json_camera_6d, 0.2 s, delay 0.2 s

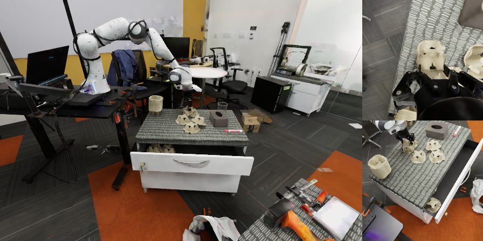R 62 -100 1326, 9 87 48, 25 45 -86, 71. Camera 598, 0 -88 -47
{"arm": {"position": [0.062, -0.100, 1.326], "rotation": [0.963, -0.203, 0.178, 0.253, 0.450, -0.856], "gripper": 0.071}}

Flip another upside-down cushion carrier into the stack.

{"arm": {"position": [0.064, -0.100, 1.326], "rotation": [0.962, -0.205, 0.178, 0.254, 0.441, -0.861], "gripper": 0.070}}
